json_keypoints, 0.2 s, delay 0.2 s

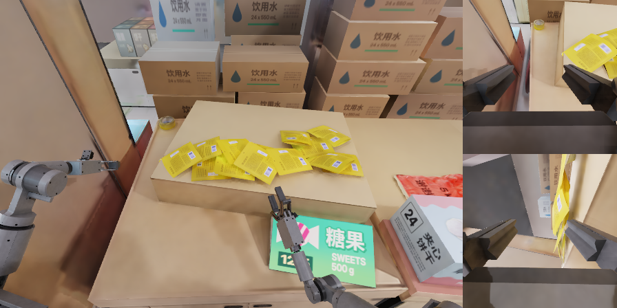R 636 -168 247, 92 26 31, 28 12 -95, 74. L 698 471 340, 74 -2 -67, -1 -100 1, 74. Base. Camera 103 -1 934, 74 0 -67, 0 -100 0
{"right": {"points": [525.9, -199.1, 210.4, 622.4, -174.0, 292.2, 649.2, -162.3, 202.6]}, "left": {"points": [608.6, 472.5, 419.9, 697.2, 423.4, 340.1, 698.5, 517.6, 339.3]}, "base": [0.0, 0.0, 0.000]}

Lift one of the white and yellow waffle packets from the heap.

{"right": {"points": [532.0, -213.7, 216.0, 628.0, -187.7, 298.0, 656.2, -180.0, 208.5]}, "left": {"points": [608.7, 472.4, 419.9, 697.2, 423.4, 340.0, 698.5, 517.5, 339.2]}, "base": [-0.1, 0.0, 0.000]}
